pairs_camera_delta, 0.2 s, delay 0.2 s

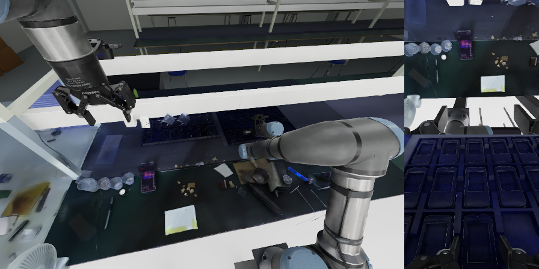R 334 -19 1047, -12 3 99, 98 -13 12, 57. L -239 -33 392, 0 68 73, 99 -11 11, 88. Camera 786, 0 -67 -74

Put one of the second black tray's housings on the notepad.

R: position x=+0 y=+4 z=+6 grip=-38 | L: position x=+0 y=+0 z=+0 rotation rx=+0.0 ry=+0.0 rz=-0.1
